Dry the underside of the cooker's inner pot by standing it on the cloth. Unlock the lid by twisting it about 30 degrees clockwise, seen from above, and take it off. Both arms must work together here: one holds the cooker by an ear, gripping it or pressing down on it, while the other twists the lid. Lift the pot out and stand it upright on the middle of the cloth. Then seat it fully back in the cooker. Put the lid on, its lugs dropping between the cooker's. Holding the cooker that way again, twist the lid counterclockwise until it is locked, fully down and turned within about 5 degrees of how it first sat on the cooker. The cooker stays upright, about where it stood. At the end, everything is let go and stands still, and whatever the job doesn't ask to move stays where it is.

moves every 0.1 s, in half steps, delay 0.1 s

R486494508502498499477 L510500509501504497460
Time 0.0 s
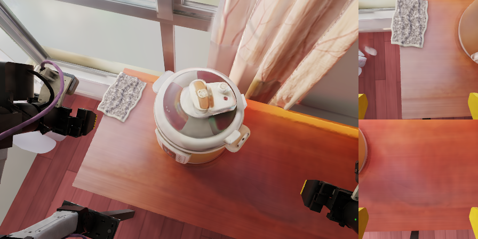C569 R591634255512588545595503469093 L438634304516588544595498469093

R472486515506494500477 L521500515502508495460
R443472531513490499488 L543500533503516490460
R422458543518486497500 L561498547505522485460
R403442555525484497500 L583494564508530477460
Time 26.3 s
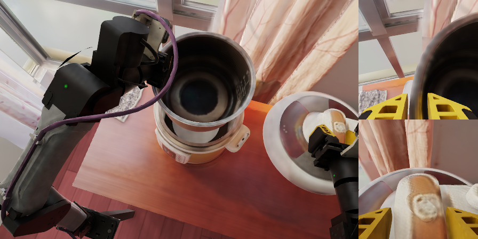C569 R591618289524538589597498474047 L496611332538557573589500454014

R503474507511500496490 L505510502
R503476507511500496490 L503510503
R503476507511500496490 L503510503
R503476507509500496490 L503510503
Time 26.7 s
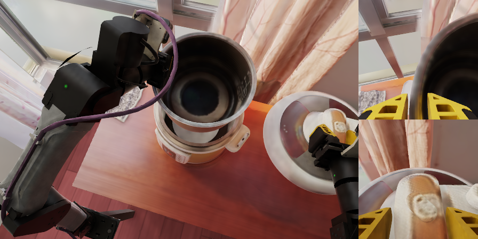C569 R591618289524538589597498474047 L496611332539557572588499453014

R503476507511500496490 L503510503
R503476507511500496490 L501510504
R503480507509500496490 L501510504
R503480507509500496490 L501510502
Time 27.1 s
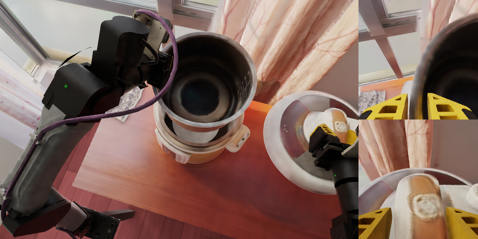C569 R591617289524538589597498474047 L496611332539557572588499453014

R503480507510500498490 L503510501
R503480507510500498490 L501510502
R501480508509500496490 L488510507499498503490
R501480508509500496490 L474510510499496503490
R503480507509500496490 L448506516499492503490
R505480507509500496490 L424498519503488501490
R503480507509500496490 L397484523504486500490
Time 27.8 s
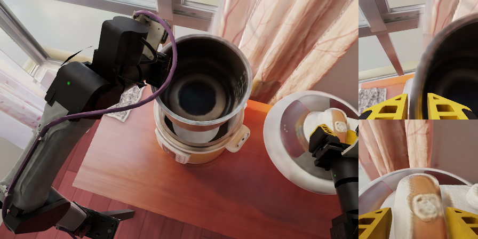C569 R591617289524538589597498474047 L493615335536560571590498455014

R501480508509500496490 L381472519508486499490
R501480508510500498490 L370462519511486500490
R503480507510500498490 L367466517511486500490
R505480507509500496490 L370472519510488503490
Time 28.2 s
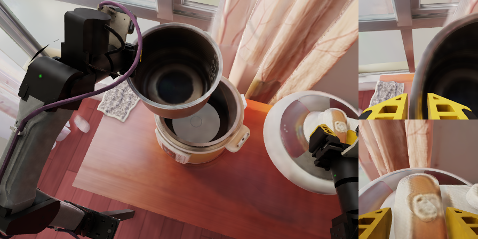C569 R591617289524538589597498474047 L474615341527560575595497468014

R503480507509500496490 L375480521508490503490
R501480508509500496490 L377486520506490504490
R501480508509500496490 L377486520506492504490
R503480507509500496490 L379486519506492504490
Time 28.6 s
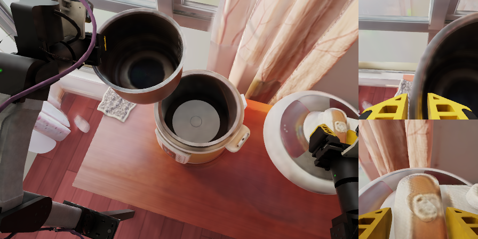C569 R591617289524538589597498474047 L451614348518558579598497480014

R505480507509500496490 L381486521506492504490
R503480507509500496490 L395492524503494503490
R503480507509500496490 L408496527503496503490
R501480508510500498490 L432512529501498504490
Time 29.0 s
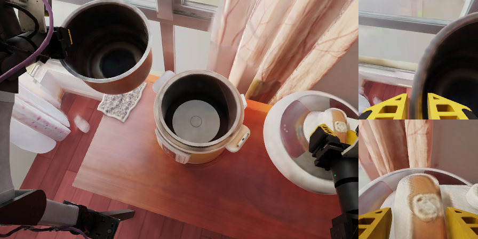C569 R591617289524538589597498474047 L429613351508557582600498491014

R503480507510500498490 L446530526500500504490
R503480507509500496490 L466554522
R503480507509500496490 L478580519494506502490
R501480508509500496490 L490608513491506504490
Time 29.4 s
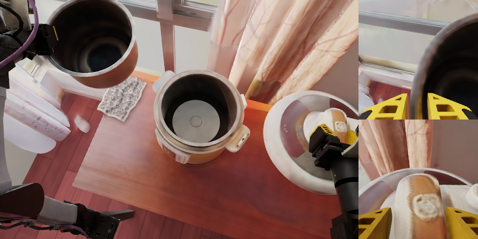C569 R591617289524538589597498474047 L419618355505556583600498496014

R503480507509500496490 L499606503495508504490
R503480507509500496490 L503600501501508504490
R503480507509500496490 L504588499506508504490
R503480507509500496490 L504578505508508505490
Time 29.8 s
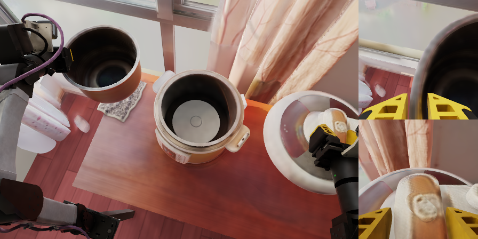C569 R591617289524538589597498474047 L418644356505565575600496497014

R503480507509500496490 L503578507508508505490
R503480507509500496490 L504574509508508505490
R503480507510500498490 L504578509507508506490
R503480507510500498490 L504568509507508506490
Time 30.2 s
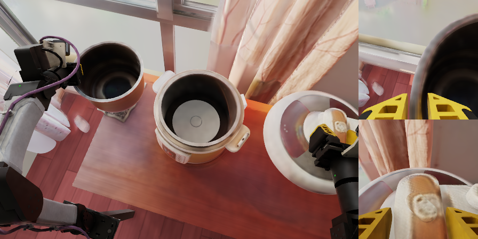C569 R591617289524538589597498474047 L418661356505566575600496496014

R503480507509500496490 L504566509504506505490
R501480508509500496490 L504556509501506504490
R501480508509500496490 L503550507500506504490
R503480507509500496490 L503544503497506503490
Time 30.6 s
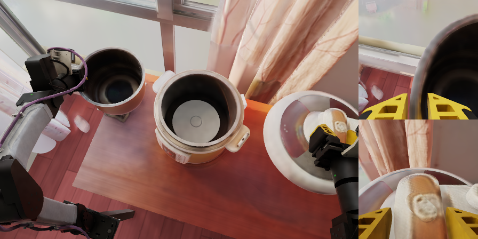C569 R591617289524538589597498474047 L418669357505563578600497496014

R505480507509500496490 L504542500497506503490
R503480507509500496490 L504536499495506504490
R501480508510500498490 L503534497493506503490
R501480508510500498490 L503530497493506503490
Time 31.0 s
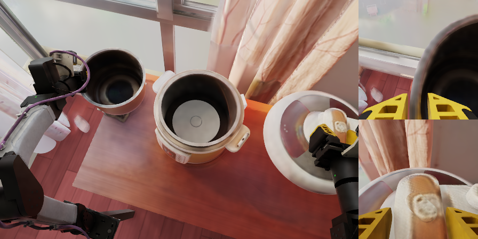C569 R591617289524538589597498474047 L418672358505561579600498496014

R503480507509500496490 L505528496493506503490
R503480507509500496490 L507528495493506503490
R503480507509500496490 L506530493491506504490
R503480507509500496490 L503528492490506502490
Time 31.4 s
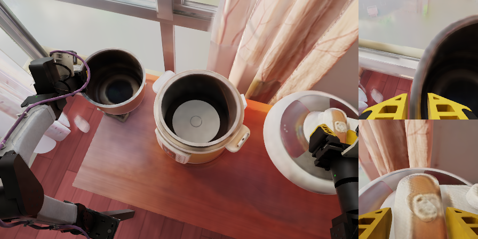C569 R591617289524538589597498474047 L418672358505561579600498496014

R503480507509500496490 L503522492492504501490
R503480507509500496490 L503520492492504501490
R503478507509500496490 L503518492493504503490
R503480507509500496490 L501518491493502503490
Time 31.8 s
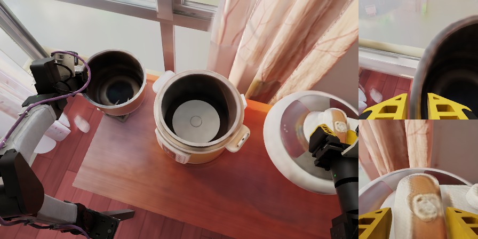C569 R591617289524538589597498474047 L418673358506561579600498495014

R503480507509500496490 L499516492493502503490
R503480507510500498490 L499516492493502503490
R503480507510500498490 L499516492493500503490
R503480507509500496490 L499514492493500503490
R501480508509500496490 L497514493494500502490
R501478508509500496490 L497514493494500502490
R503480507509500496490 L497514493494500502490
R503480507509500496490 L499514492494500502490
R503480507509500496490 L497514493494500502490
R503478507510500498490 L499512492494500502490
R503480507510500498490 L499512492494500502490
R503478507509500496490 L500512494494500502490
R501480508509500496490 L497512493
R501480508509500496490 L497512493
R503480507509500496490 L498512494494500502527
R505480507509500496490 L500512494494500502527
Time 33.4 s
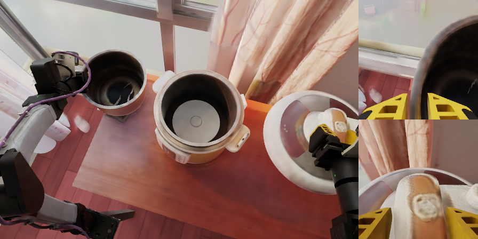C569 R591617289524538589597498474047 L419674358506562578600498493016

R503480507509500496490 L499506496497498499521
R503478507509500496490 L498488505505494496500
R501480508509500496490 L495478510509494495500
R503478507510500498490 L498478511509494495500
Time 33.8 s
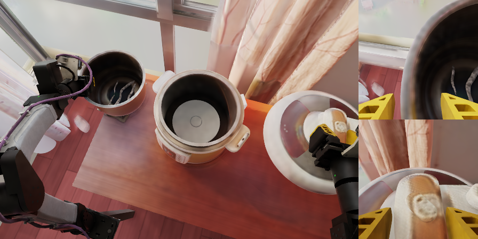C569 R591617289524538589597498474047 L419678356507567574600500491040

R503478507510500498490 L495478508515496505500
R503478507509500496490 L494478507520496514500
R501480508509500496490 L491478505518496514500
R503478507509500496490 L493478503513496512500
R503480507509500496490 L495478504510498509500
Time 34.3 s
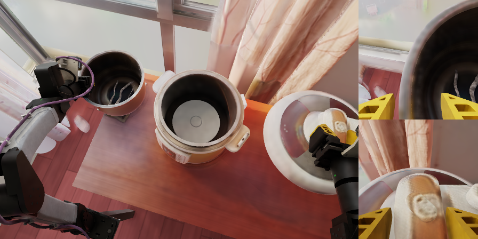C569 R591617289524538589597498474047 L418678357504563577600503493040

R503480507509500496490 L494478502509500507500
R503478507509500496490 L496480501507500506500
R503480507509500496490 L496480501507500506500
R503478507509500496490 L496480500507500506500
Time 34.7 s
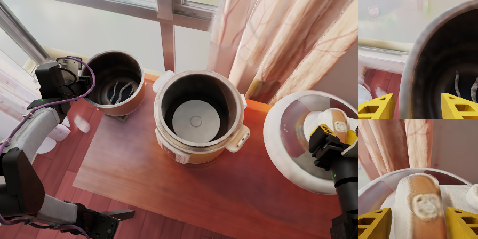C569 R591617289524538589597498474047 L418677357503563578600504493040

R503478507510500498490 L496482501506500504500
R503480507510500498490 L497484503
R503478507509500496490 L500488504
R501478508509500496490 L500492504
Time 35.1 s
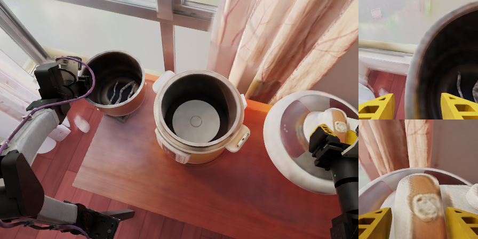C569 R591617289524538589597498474047 L418676356502562579600506493040

R501480508509500496490 L500492504
R503478507509500496490 L500492504
R505478507509500496490 L501492504
R503480507509500496490 L501492504
R501478508509500496490 L501494502
R501478508510500498490 L501494502
R503478507510500498490 L501494502
R505480507509500496490 L501494504
R503480507509500496490 L501494502
R501480508509500496490 L501494502
R501478508509500496490 L501494502
R503480507509500496490 L503496503
R505480507509500496490 L501496504
R505478507509500496490
R501478508509500496490 L498498507502498499460
R501480508510500498490 L497498514502500499460
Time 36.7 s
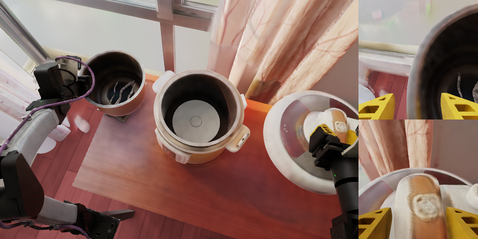C569 R591617289524537589597498474047 L417675357501561579600506494029

R503480507510500498490 L498500516500500500482
R505480507509500496490 L498506511498500501487
R502480506509500496490 L498506511498500501487
R500480506509500496490 L499506513499500498487
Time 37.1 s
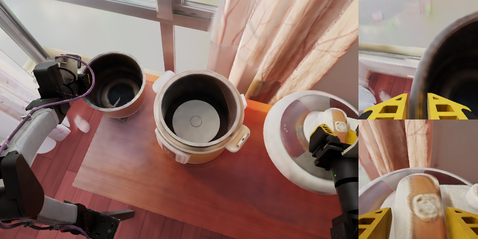C569 R591617289524537589597498474047 L418674357502560580600507493014

R500480506509500496490 L499506513
R503480507509500496490 L499506513
R505480507509500496490 L500506511
R503480507509500496490 L500506506
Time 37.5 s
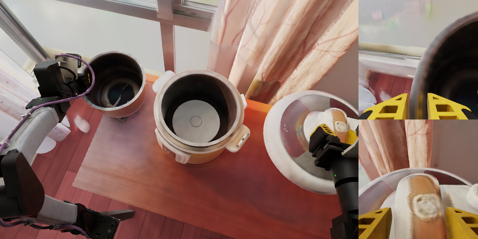C569 R591617289524537589597498474047 L418674358502561580599507493014

R501480508509500496490 L500506504
R500480506510500498490 L501504504
R503480507510500498490 L501504502
R505480507509500496490 L500504500
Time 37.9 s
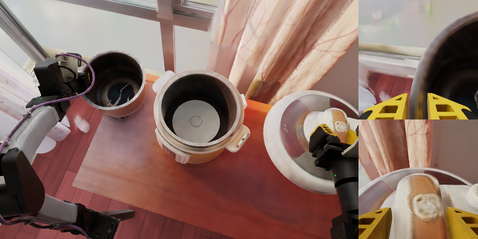C569 R591617289524537589597498474047 L418675359502561580599507493014

R503480507509500496490
R500480506509500496490
R500480506509500496490
R503480507509500496490
R505480507509500496490
R503480507509500496490
R503480507510500498490
R501480508510500498490
R503480507509500496490
R500480506509500496490 L499504498
R503480507509500496490 L499504498
R503480507509500496490 L499504498
R503480507509500496490
R503480507509500496490
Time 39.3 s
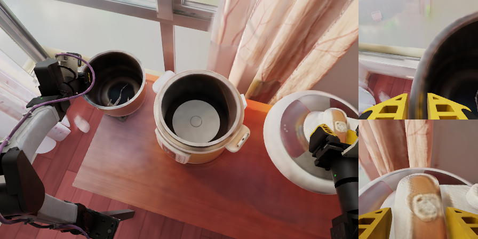C569 R591617289524537589597498474047 L418675359502560580600506493014

R503480507509500496490 L503488503501500497490
R503480507509500496490 L507474506504500494490
R503480507509500496490 L510452513508500488490
R503480507510500498490 L514432518511502485490
R503480507510500498490 L509418518510502481490
R503480507509500496490 L504406516508502482490
R501480508509500496490 L501396508507500484490
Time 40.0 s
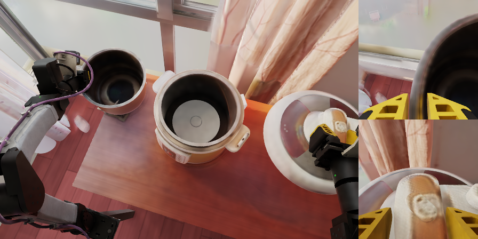C569 R591617289524537589597498474047 L418672360504559580600503493013

R500480506509500496490 L504392499504500488490
R503480507509500496490 L512374491503500490490
R505480507509500496490 L515354483505500492490
R503480507509500496490 L513322478508498493490
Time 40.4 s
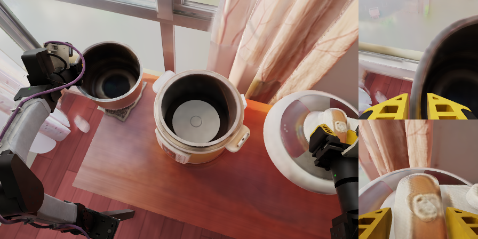C569 R591617289524537589597498474047 L416664362503561579600500496013

R501480508510500498490 L514300471509494495490
R501480508510500498490 L513282463509492496490
R503480507509500496490 L510280455510490498490
R503480507509500496490 L509302447506490498490
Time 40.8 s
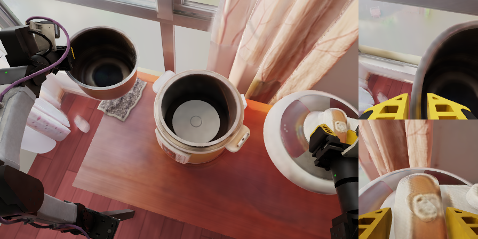C569 R591617289524537589597498474047 L415642363502559581600499498013

R503480507509500496490 L512334444501490497490
R503480507509500496490 L515382449494492496490
R503480507509500496490 L514426460490494495490
R503480507509500496490 L513470467486496497490
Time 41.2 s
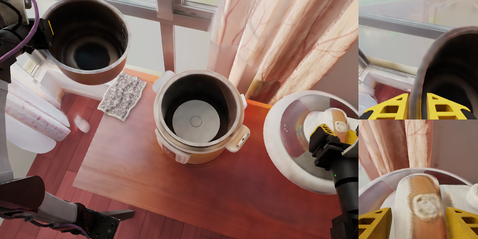C569 R591617289524537589597498474047 L415615360498553585600500502012

R502480506509500496490 L509490469489496498490
R503480507509500496490 L509488469493496498490
R503480507510500498490 L511474472
R503480507510500498490 L511466479
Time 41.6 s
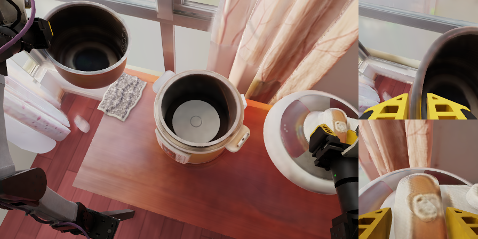C569 R591617289524537589597498474047 L415617358498560580600499503012

R502480506509500496490 L512464480
R500480506509500496490 L512462482506500500490
R500480506509500496490 L507464484508500499490
R503480507509500496490 L501472487506500500490
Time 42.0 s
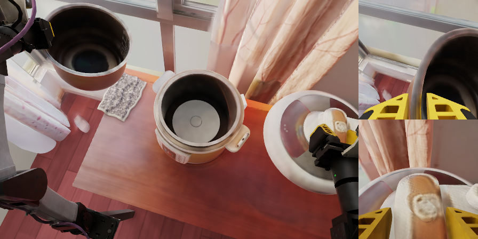C569 R591617289524537589597498474047 L417616357498560580600499504012

R505480507509500496490 L500480489
R503480507509500496490 L498482490
R501480508509500496490 L498480490
R501480508510500498490 L499482492
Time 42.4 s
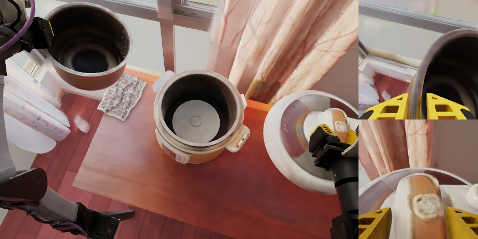C569 R591617289524537589597498474047 L417615357498560580600498504012

R505480507510500498490 L500484494
R505480507509500496490 L500490496
R500480506509500496490
R501480508509500496490 L499504503
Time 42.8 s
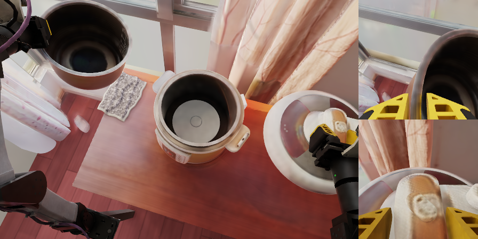C569 R591617289524537589597498474047 L417612356498558582600498504012

R503480507509500496490 L500506504
R505480507509500496490 L501506504
R503480507509500496490 L501506504
R500480506509500496490 L501506504
R500480506510500498490 L500506504
R503480507510500498490 L501506504
R505480507509500496490 L500506504
R503480507509500496490 L501506504
R501480508509500496490 L509494501501500502490
R501480508509500496490 L518482497503500501490
R503480507509500496490 L533458491507500502490
R505480507509500496490 L548438486511498500490
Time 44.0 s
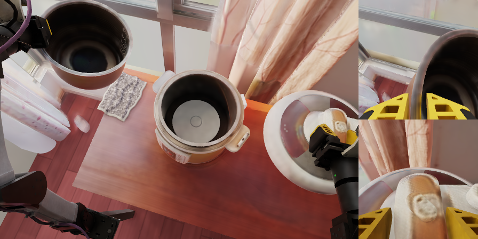C569 R591617289524537589597498474047 L418611355498557582600499503012

R503480507509500496490 L554432483513496499490
R501480508509500496490 L550440485510494498490
R500480506510500498490 L542470488501494497490
R505480507510500498490 L536496493496496500490
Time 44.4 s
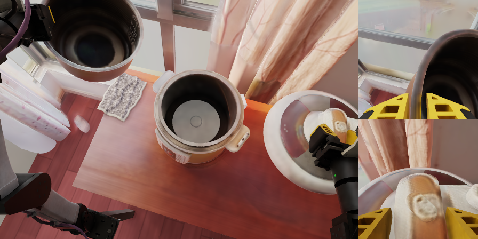C569 R591617289524537589597498474047 L429595351501547588600499499012

R505480507509500496490 L547526494489500500490
R502480506509500496490 L561542491486504501490
R501480508509500496490 L586538479487510501490
R501480508509500496490 L603522462494514500490
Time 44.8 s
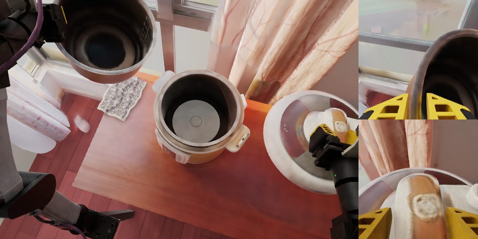C569 R591617289524537589597498474047 L439596349505549587600499494012

R503480507509500496490 L614498447499516498490
R503480507509500496490 L617482442506518498490
R503480507509500496490 L616480444507516497490
R503480507509500496490 L613490449504514499490
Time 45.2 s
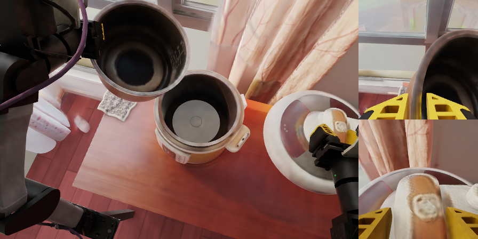C569 R591617289524537589597498474047 L461597340519551584598499478012

R503478507510500498490 L614498458502514499490
R503480507510500498490 L614502462502512499490
R501478508509500496490 L613502465502512499490
R501478508509500496490 L616506472500512500490
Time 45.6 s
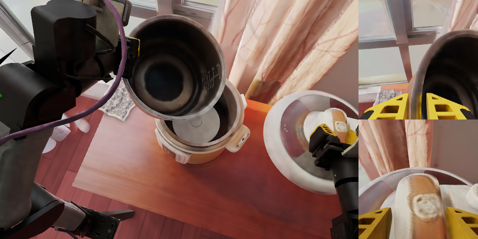C569 R591617289524537589597498474047 L482595329533549580593499463012

R503480507509500496490 L607514484499508503490
R505478507509500496490 L595524491497506503490
R503478507509500496490 L567536502496504506490
R500478506509500496490 L547542510494504507490
